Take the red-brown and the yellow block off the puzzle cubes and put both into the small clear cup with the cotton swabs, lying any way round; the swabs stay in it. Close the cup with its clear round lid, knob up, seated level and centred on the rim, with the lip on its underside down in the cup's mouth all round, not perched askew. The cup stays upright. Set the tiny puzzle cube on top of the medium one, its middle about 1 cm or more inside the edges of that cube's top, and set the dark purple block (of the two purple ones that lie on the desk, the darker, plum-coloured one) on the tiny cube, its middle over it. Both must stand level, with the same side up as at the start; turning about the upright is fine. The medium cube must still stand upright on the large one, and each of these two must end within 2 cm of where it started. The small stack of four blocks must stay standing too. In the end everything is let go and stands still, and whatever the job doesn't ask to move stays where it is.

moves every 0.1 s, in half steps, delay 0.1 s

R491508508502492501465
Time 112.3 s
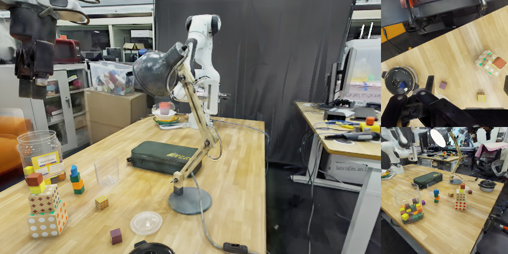C518 R420522364491597476425510566088e374425276

R482518517504484499465
R467540529510470501468
R456560536512460502478
R450574536514454503488
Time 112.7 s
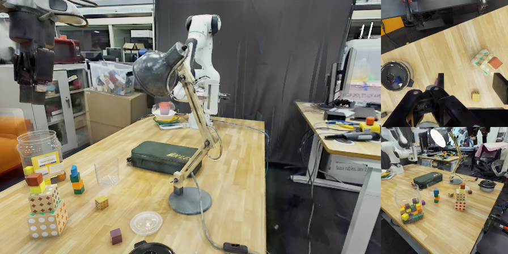C518 R418525367493597478420508559060e374425277

R450580536514452503500
R450582534516450503500
R453582533516450503500
R454584531516450503500
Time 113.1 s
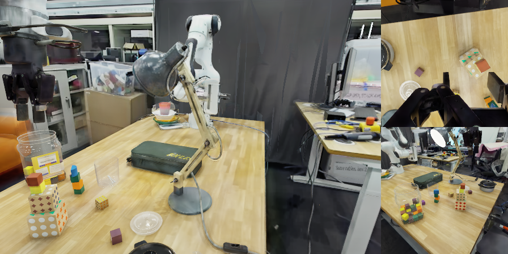C518 R411536374498599483408505539052e375425279

R454584529516450503500
R457584528515452505500
R460578524515456505500
R471558518511466504500
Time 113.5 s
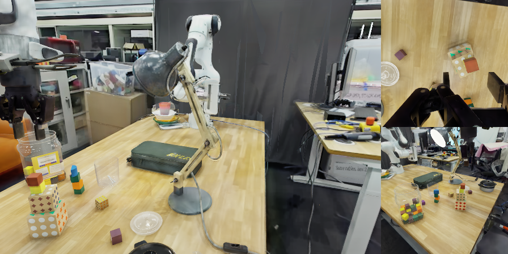C518 R405548379500599490401502515052e377425283

R477550513509470503500
R481542513509474503500
R482538511509476503500
R485530508508482503500
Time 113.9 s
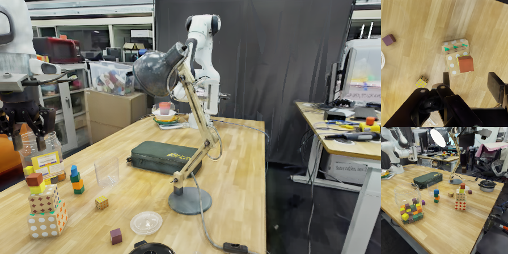C518 R402556381501600494400501500052e378425288

R486526504506486502500
R488522504506486502500
R489522502506486502500
R489522502506488502500
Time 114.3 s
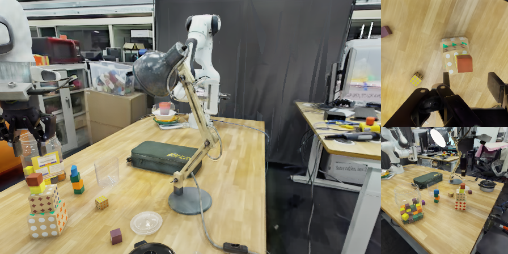C518 R401560382501600496400500493052e379425290

R489516501506490502500
R489516501506490502500
R491516501506490502500
R492514499503492503500
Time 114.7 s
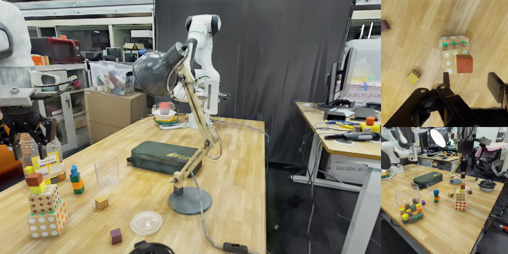C518 R401562383501600498401501489052e379425292

R492510497503494503500
R494506500
R494502500
R494502498
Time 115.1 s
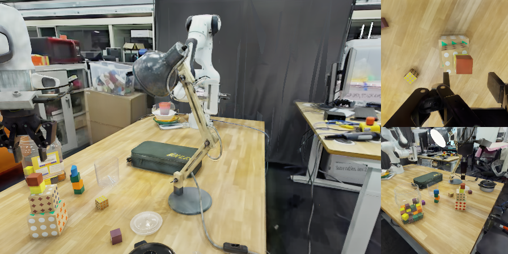C518 R400563383500600498401500487052e380425292

R494500498
R494500498
R497500497
hold
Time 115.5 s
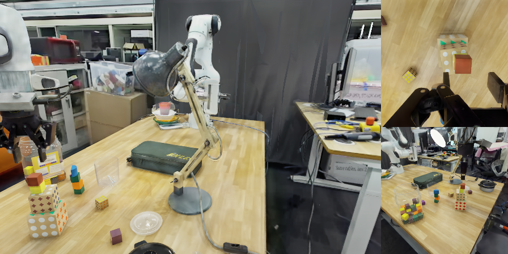C518 R400564383500600499401499486052e380425292

hold
R501496498
R501496498
R501496498
R501496498
R501496498
hold
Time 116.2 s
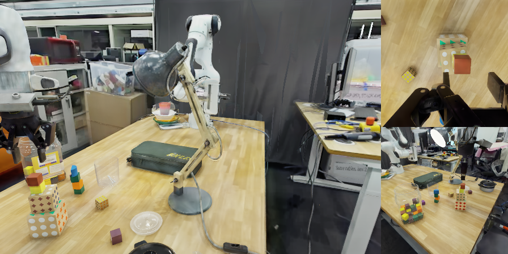C518 R400564383499600499401499486052e379425292

hold
hold
hold
hold
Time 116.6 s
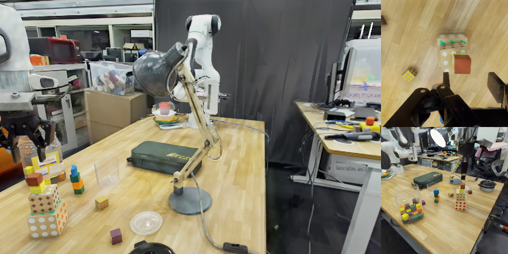C518 R400564382500600499401500486052e379425292

hold
R500512500
R503524499
R503536499
R504546501500502500500
R503542503
R504542506
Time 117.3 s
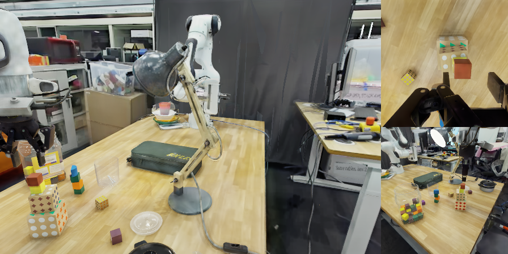C518 R400567381500600500401500486052e380426293

R504538508
R504536508
R504530508
R504528508
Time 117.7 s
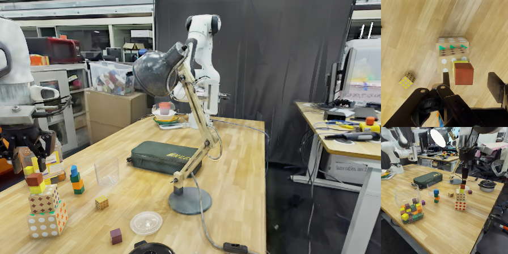C518 R400570381499600500401499486052e381426296

R506528508
R506528508
R504528508
R504528508
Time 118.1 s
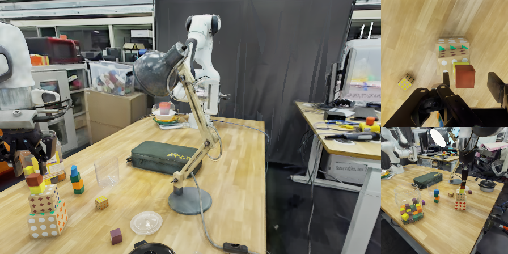C518 R400572381499600500401499486052e382427298

R504522508
R504518506
R504514506
R506514508
